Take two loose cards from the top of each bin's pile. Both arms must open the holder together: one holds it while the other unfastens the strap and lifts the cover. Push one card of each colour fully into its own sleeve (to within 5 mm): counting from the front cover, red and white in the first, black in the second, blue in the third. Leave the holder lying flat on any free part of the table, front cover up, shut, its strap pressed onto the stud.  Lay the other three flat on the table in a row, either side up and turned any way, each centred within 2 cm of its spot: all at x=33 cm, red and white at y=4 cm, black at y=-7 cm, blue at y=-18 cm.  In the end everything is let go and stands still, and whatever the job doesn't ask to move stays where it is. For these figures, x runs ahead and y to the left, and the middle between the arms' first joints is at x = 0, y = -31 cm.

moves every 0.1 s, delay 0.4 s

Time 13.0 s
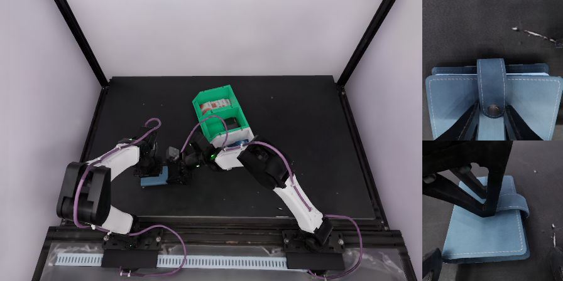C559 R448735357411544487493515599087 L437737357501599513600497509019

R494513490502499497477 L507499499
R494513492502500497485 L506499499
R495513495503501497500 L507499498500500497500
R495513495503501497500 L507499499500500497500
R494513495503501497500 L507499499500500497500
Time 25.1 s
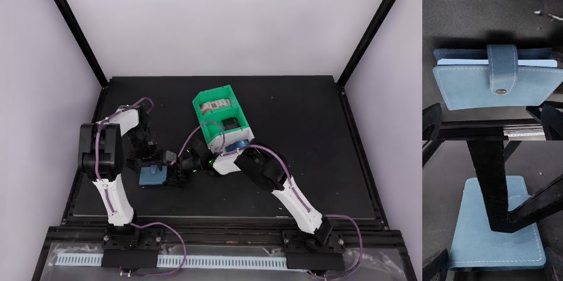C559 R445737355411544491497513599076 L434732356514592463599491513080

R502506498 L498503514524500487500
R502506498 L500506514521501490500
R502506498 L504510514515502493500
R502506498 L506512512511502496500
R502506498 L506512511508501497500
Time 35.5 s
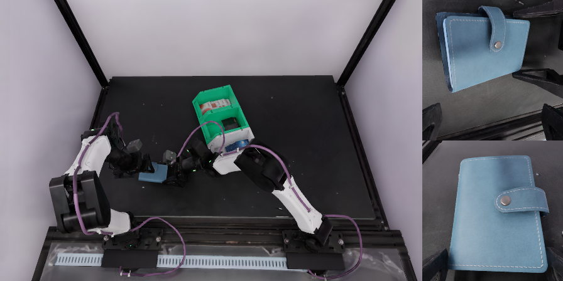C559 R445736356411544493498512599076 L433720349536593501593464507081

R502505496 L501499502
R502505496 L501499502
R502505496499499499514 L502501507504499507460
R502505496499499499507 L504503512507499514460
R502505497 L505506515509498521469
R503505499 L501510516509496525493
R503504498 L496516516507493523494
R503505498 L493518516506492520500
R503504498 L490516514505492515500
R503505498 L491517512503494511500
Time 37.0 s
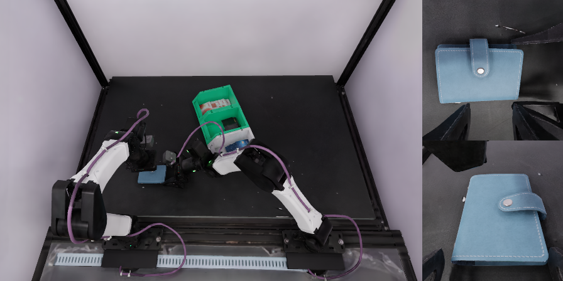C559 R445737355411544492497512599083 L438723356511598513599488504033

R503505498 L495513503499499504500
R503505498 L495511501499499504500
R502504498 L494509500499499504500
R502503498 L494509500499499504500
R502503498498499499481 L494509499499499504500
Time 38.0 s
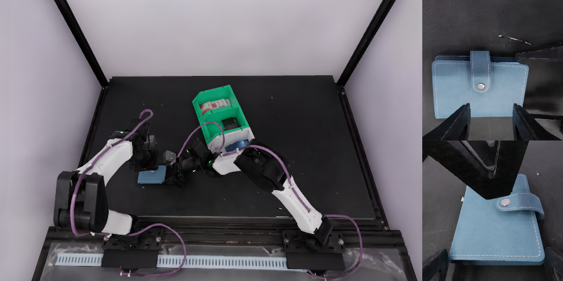C559 R445737355411545493498511599076 L438728358509599514599491506033

R502503497
R502503497
R502503497
R502503497
R502503497
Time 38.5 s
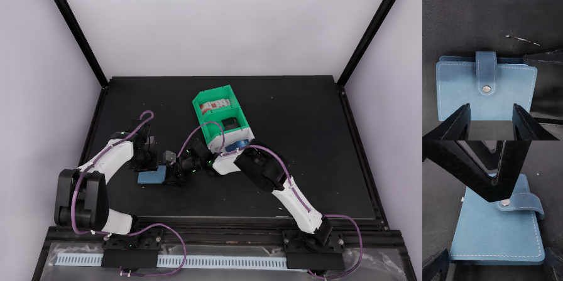C559 R445737355411545493498511599075 L436729359506599514600493507033

R502503497
R502503497
R502503497
R502503497
R502503497
R502503497 L500504501500501500500
R502503497 L499508503500502501500
R502503497 L499508504
R502503497 L499508506501503501500
R502503497 L499507508502504501500
R502503497 L498507508502504501500
R502503497 L498507508502504501500
R502503497 L497507508502504501500
R502503497 L497507508502504501500
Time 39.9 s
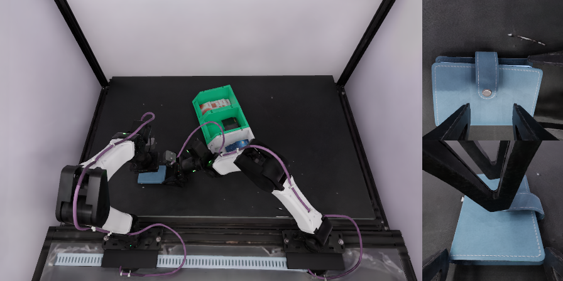C559 R445737355411545493498511599075 L436732358506599512600493506033

R502503497 L497505507502504501500
R502503497 L496503505501503501500
R502503497 L496500505
R502503497 L496500504
R502503497 L496499504
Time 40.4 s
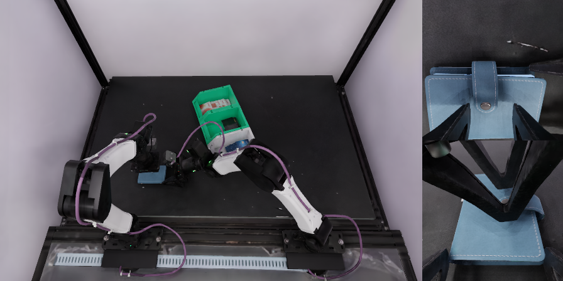C559 R445737355411545493498511599075 L437735360506599512600494503033

R502503497 L497499504
R502503497 L497499504
R502503497 L498499503
R502503497 L499499503
R502503497 L499499502
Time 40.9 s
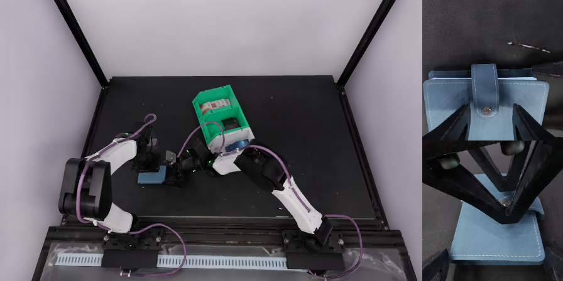C559 R445737355411545493498511599075 L436735360506599512600494502033

R502503497 L500499502
R502503497 L500498502
R502503497 L500498502
R502503497 L500498502
R502503497 L500498502
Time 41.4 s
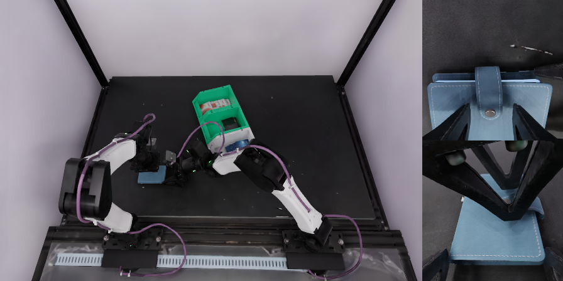C559 R445737355411545493498511599075 L436735361505599512600494501033

R502503497 L501498502
R502503497 L501498502
R502503497 L500498502
R502503497 L500498501
R502503497 L500499501
R502503497 L500502500
R502503497 L500504499
R502503497 L500506499
R502503497 L500508499
R502503497 L500507498
R502503497 L500507497
R502503497 L500506495500500500479
R502503497 L500506495499500500479
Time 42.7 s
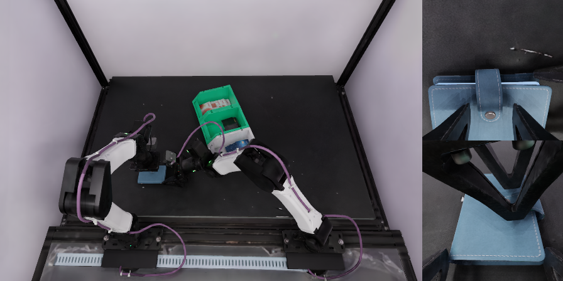C559 R445737355411545493498511599075 L436736361505599513600494501033

R502503497 L500506494499500500487
R502503497 L500506493
R502503497 L500506493
R502503497 L500505493
R502503497 L500504494
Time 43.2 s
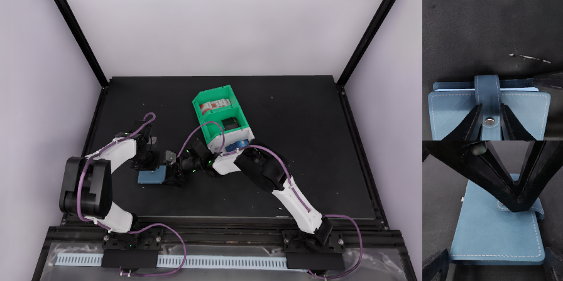C559 R445737355411545493498511599075 L436736363506599514600494501013

R502503497 L500504494
R502503497 L500504494
R502503497 L500504494
R502503497 L500504494
R502503497 L500504494
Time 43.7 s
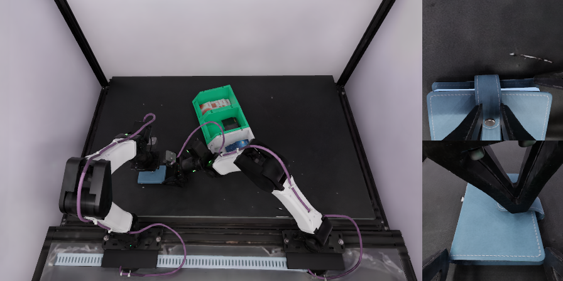C559 R445737355411545493498511599075 L436736362506599515600494501013

R502503497 L500504494
R502503497 L500504494
R502503497 L500501494498500500520
R502503497 L500497494498500500520
R502503497 L498498491498499502513
R502503497 L496499488498499502500
R502503497 L498501489
R502503497 L499501492
R502503497 L500501495
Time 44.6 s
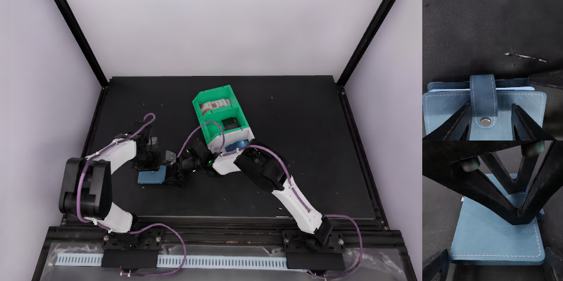C559 R445737355411545493498511599075 L437736362507599515600493500032

R502503497 L500503496
R502503497 L500503496
R502503497 L500503496
R502503497 L500503496
R502503497 L500502496
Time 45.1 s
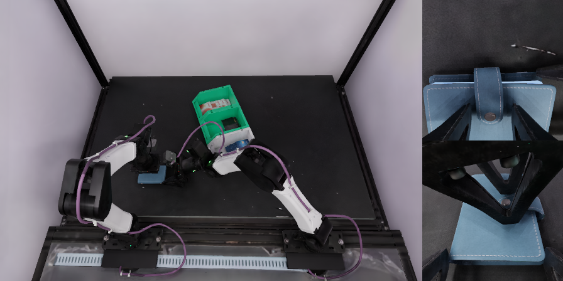C559 R445737355411545493498511599075 L436737360506599514600494501032

R502503497 L500502496
R502503497 L500503496
R502503497 L500503496
R502503497 L500502496
R502503497 L500503497499500500480
R502503497 L500503498499500500480
R502503497 L501503498499500500487
R502503497 L502502498499500499493
R502503497 L502502498499500499493
R502503497 L502502498499500499493
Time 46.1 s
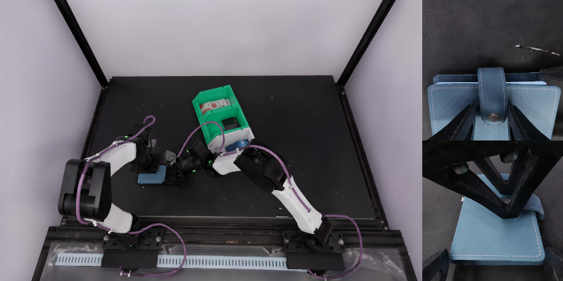C559 R445737355411545493498511599075 L435737360504599514600496501023

R502503497 L502502498
R502503497 L502503498
R502503497 L502502498
R502503497 L502502498
R502503497 L502502498
R502503497 L502502498
R502503497498499499514 L502502498
R502503497498499499506 L502502498499500499504
R502503497 L502502498499500499490
R502503500 L502502498
R502503499 L502502498499500499504
R502503499 L502502498
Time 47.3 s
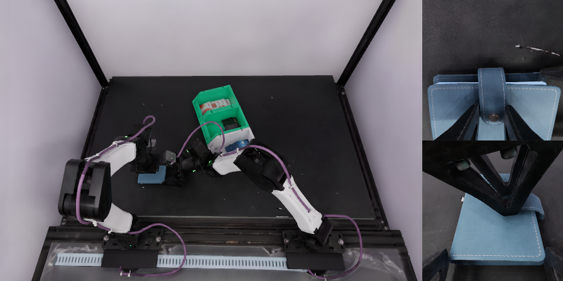C559 R445737355411544492497512599080 L435737360504599514600496501019

R502503498 L502502498
R499503499498500499505 L502502498
R496502499498500499505 L502502498
R494502499 L502502498
R492502500 L502502498499500500490
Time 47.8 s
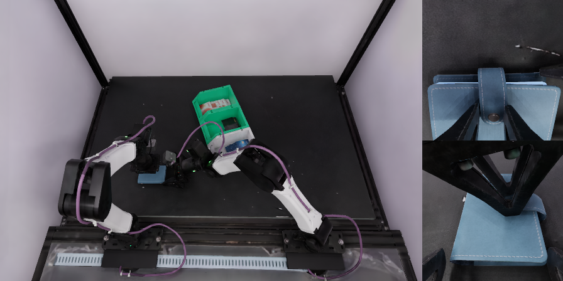C559 R445737355411544492497511599081 L435737360504599514600496501019

R494502500499501499478 L502502498499500500504
R497502500499501499478 L502502498
R499502498498500499485 L501502498
R499501497498500499487 L501502498499500499490
R499501497498500499487 L501502498
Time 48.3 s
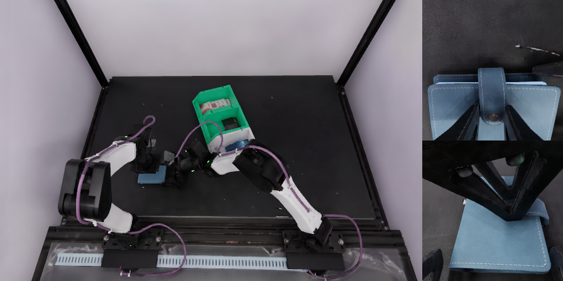C559 R443737355411545492497512599082 L435737360504599514600496501019

R499501497498500499487 L502502498499501499504
R499501497 L502502498
R499501497 L502502498
R499501497 L502502498
R499501497 L502502498
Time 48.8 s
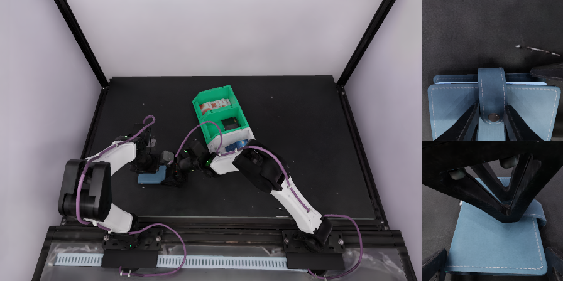C559 R443737356411545492497511599077 L435737360504599514600496501019

R499501497 L502502498
R499501497 L502502498
R499501497 L502502498
R499501497 L502502498
R499501497 L501500499493500499500
R499501497 L501499500487500499500
R499501497 L501497500482500499500
R499501497 L501497500479501499500
R499501497 L501497500479501499500
R499501497 L501497500479501498500
R499501497 L501497500480501498500
R499501497 L501497500480501498500
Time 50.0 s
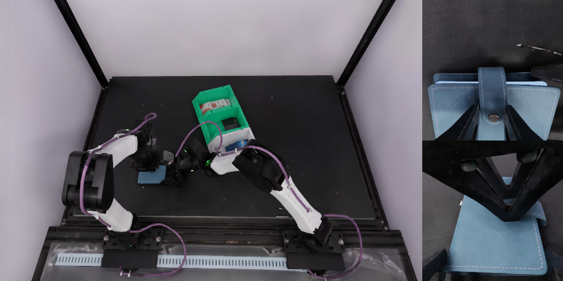C559 R443737356411545492497511599077 L435737360504600503600496502019

R499501497 L501498500480501498500
R499501497 L501498500480501498500
R499501497 L501498500480501498500
R499501497 L501498499479501498500
R499501497 L501499499485501498500
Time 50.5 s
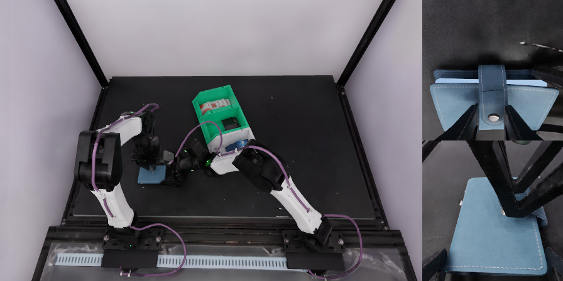C559 R443737356411545492497511599077 L435735361503597478600498504019

R499501497 L501500498490501498500
R499501497 L501502497496500498500
R499502498497500499489 L501502499497500498500
R499502498498500499489 L501502499497500498490
R499502498498500499489 L501503499497500498504
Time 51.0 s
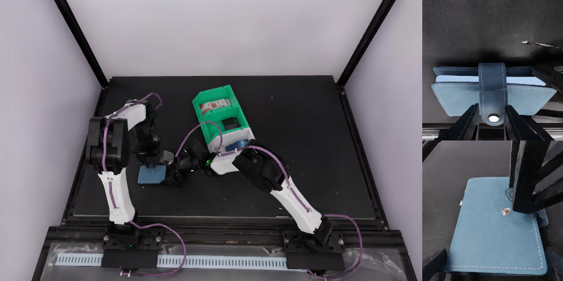C559 R443737355411545492497511599077 L435734361503590457600498504019

R499502498 L501502499497500498500
R499502498 L501502499497500498500
R499502498498500499509 L501502499497500498532
R499502498 L501502499497500498532
R499502498 L501501499498501498523
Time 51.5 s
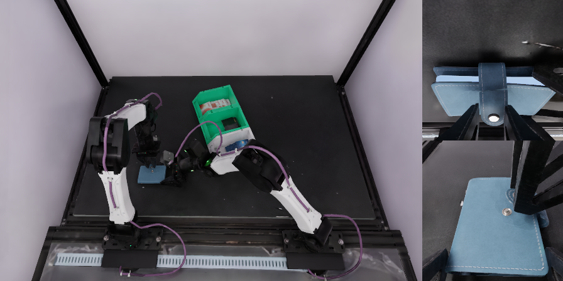C559 R443737355411544492497511599076 L435734361503590457600498504019

R499502498 L501495499
R499502498 L501492501
R499502498 L501493500
R499502498 L500493500
R499502498 L500493500
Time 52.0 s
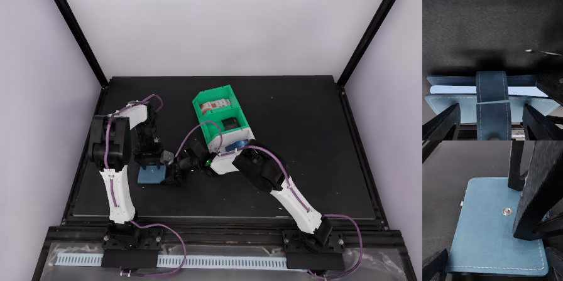C559 R443737355411544492497511599076 L435737361503589454600498504050

R499502498 L500493500
R499502498 L497491501507499496530
R499502498 L494490502513498492530
R499502498 L491491502518497488519
R499502497 L498492501520497484500
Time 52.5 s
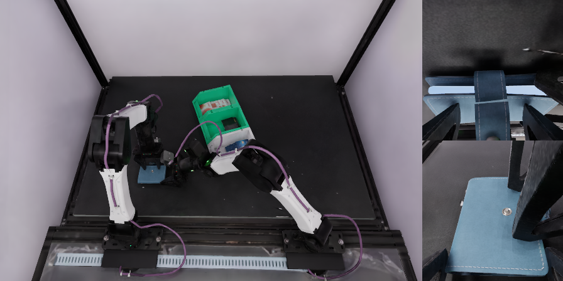C559 R443737355411544492497511599076 L435736360504589454600497503050

R499502497 L497499504521498484500
R499502497 L495503506521499485500
R499502497 L495505508522499485500
R499502497 L496504510523500485500
R499502497 L499507510521500487500
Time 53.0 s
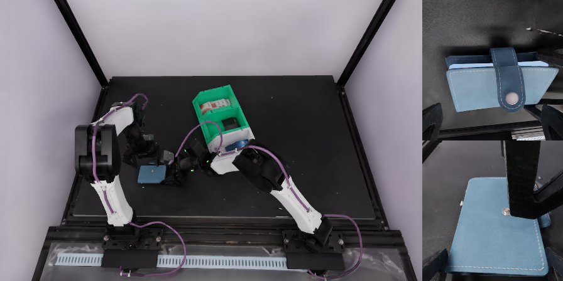C559 R443737356411544492497511599076 L432730360516594469599486507080

R499502497 L501510511518501489500
R499502497 L504514510512502492500
R499502497 L505516509508502495500
R499502497 L505517508505502497500
R499502497 L505519505503501498500
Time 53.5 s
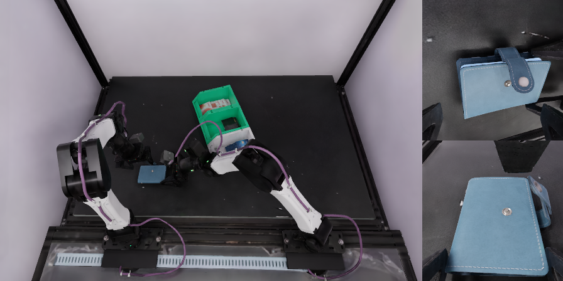C559 R443737356411544492497511599076 L428728361532594492595468506080

R499502497 L505518504
R499502497 L504517502
R499502497 L504515502
R499502497 L505515501
R499502497 L505515500
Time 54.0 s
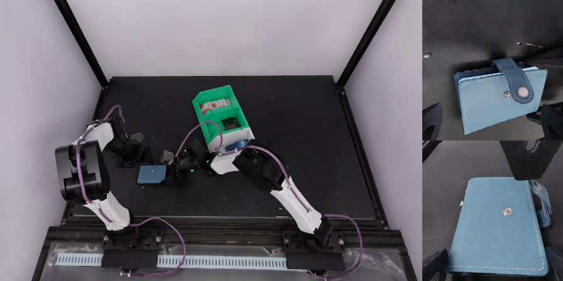C559 R443737356411544492497511599076 L429730363536593499593464502080

R499502497 L505515500
R499502497 L504512499
R499502497 L503507501
R499502497 L502502502
R499502497 L501500502
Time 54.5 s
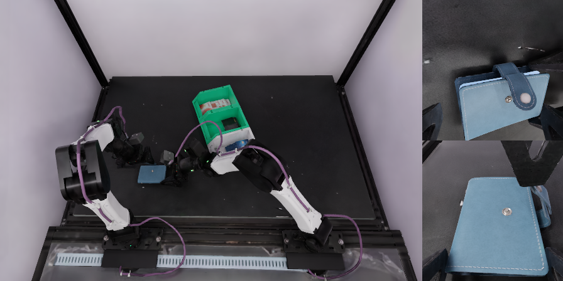C559 R443737356411544492497511599076 L429732363536593500593464502080

R499502497
R499502497
R499502497
R499502497
R499502497 L503500498
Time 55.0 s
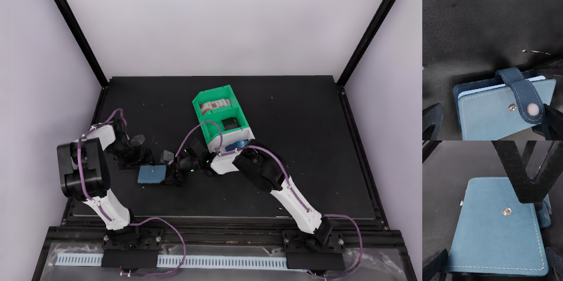C559 R443737356411544492497511599076 L429734363537593500593463502080

R499502497 L505500498
R499502497 L507500498
R499502497 L508499498
R499502497 L507499499
R499502497 L507498500
R499502497 L504497502
R499502497 L503496502502498500500
R499502497 L502496502
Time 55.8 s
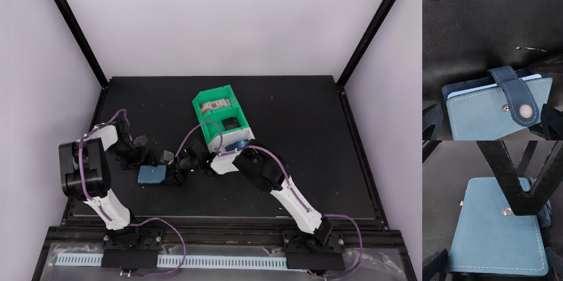C559 R443737356411544492497511599076 L432735362538593498593462501080

R499502497 L502495502
R499502497 L502495502
R499502497 L502495502
R499502497 L502495502
R499502497 L502495502
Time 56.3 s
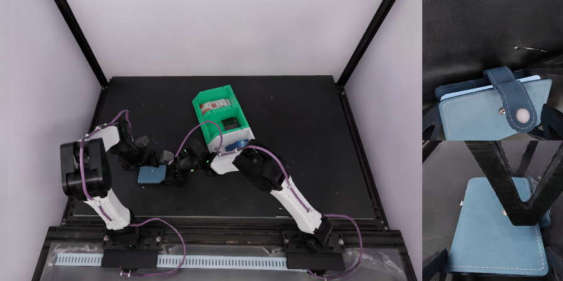C559 R443737356411544492497511599076 L433736362537593498593463502080

R499502497 L502495502
R499502497 L501496501
R499502497 L501496501
R499502497 L501497501
R499502497 L501498501
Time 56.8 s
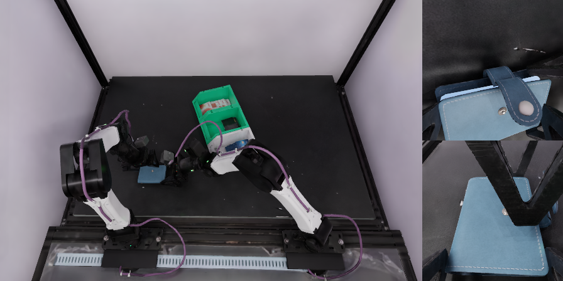C559 R443737356411544492497511599076 L433735362537593499593463503080

R499502497
R499502497
R499502497
R499502497
R499502497 L501495499
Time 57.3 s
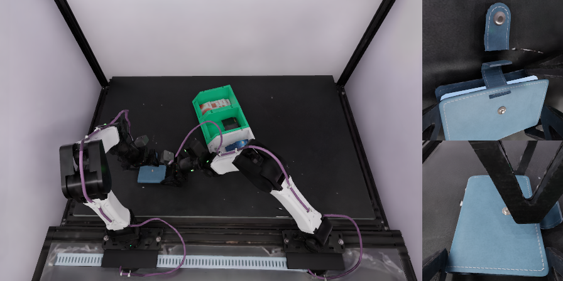C559 R443737356411544492497511599076 L433735362537593500593463503080

R499502497 L501492498
R499502497 L501486496
R499502497 L501482495
R499502497 L501477492
R499503497 L501475488
R499503497497501498500 L501475483
R500503497497501498500 L501476477497500499500
R500503498497501498500 L500482475496500500500
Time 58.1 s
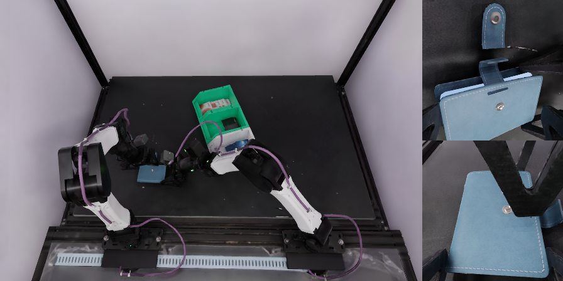C559 R443736356411544492496511599077 L433732362537593502593463502080

R500503498497501498500 L498490477495500500500
R500503498497501498500 L497498480495500500500
R500503498497501498500 L496502482495499500500
R500503498497501498500 L496504484495499500500
R500503498498501498500 L494506485495499501500
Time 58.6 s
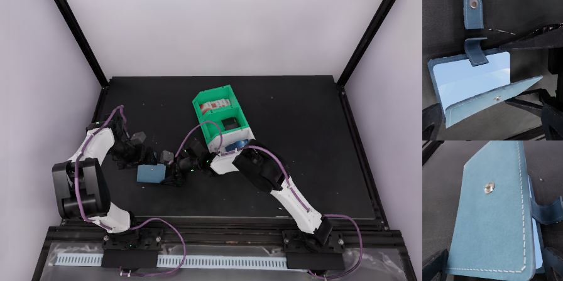C559 R443736355411544491496511599075 L434721358537593504593463500081

R500503498498501498500 L491507485495499501500
R500503499497501498500 L489508485495499501500
R500503499497501498500 L488508486495499501500
R500503499 L489509489495499501500
R500502499 L491510491495499502500
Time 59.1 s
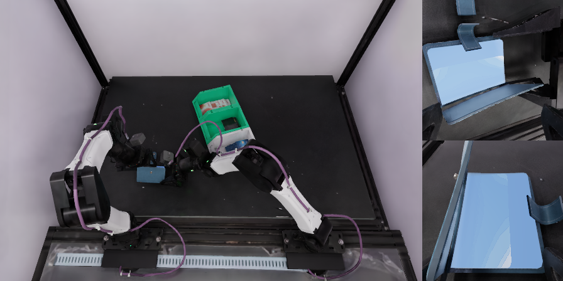C559 R443736355411544491496511599075 L435718355538592504593462499081

R500502499 L491510492495499502500
R500502499 L491510493496499502500
R500502499 L490511493496499503500
R500502499 L491510494496499503500
R500502499 L493509495496499503500
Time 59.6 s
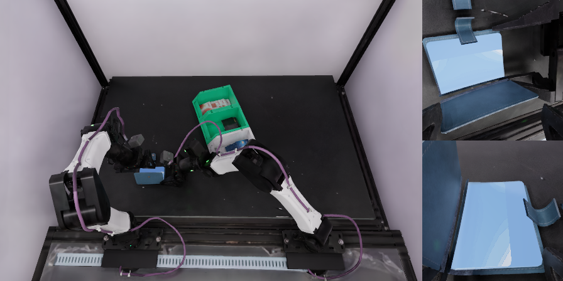C559 R443737355411544491496512599075 L434718353539592503592461499081

R500502499 L494506498497500503500
R500502499 L495505498498500502500
R500502499 L497503499
R500502499 L498501500
R500502499
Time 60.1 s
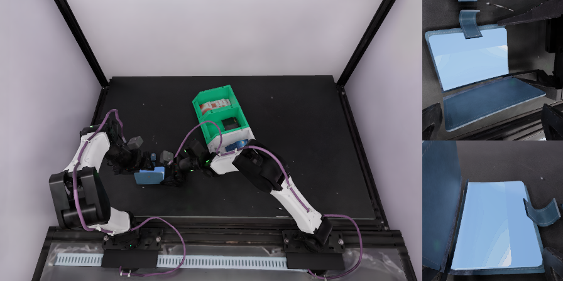C559 R443737355411544491496512599075 L433719352539592501592461501081

R500502499
R500502499
R500502499
R500502499498501499514
R500502499498501499512
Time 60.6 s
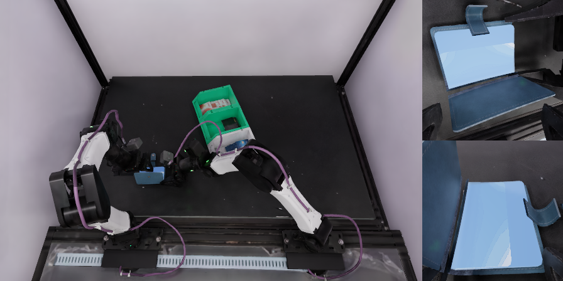C559 R443737355411544491496512599075 L432720351538593499593462502081

R500502499498501499508
R500503501
R500503502
R500503502
R500503502
R500503502
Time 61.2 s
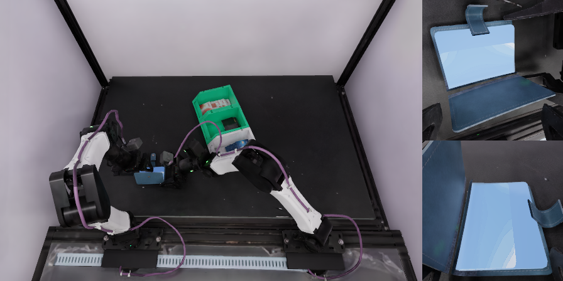C559 R443736354411544490495512599086 L432720351538593499593462502081

R508499503
R515494505
R523484505500502497500 L506503502
R531474506501502496500 L511507503
R532461504503501494500 L513509502
R530448508506502495500 L514510499
R525436511510501497500 L513509497
R514437513512500503500 L510506498
R511427516515499506500 L508504493
R513422517517499507500 L506502488
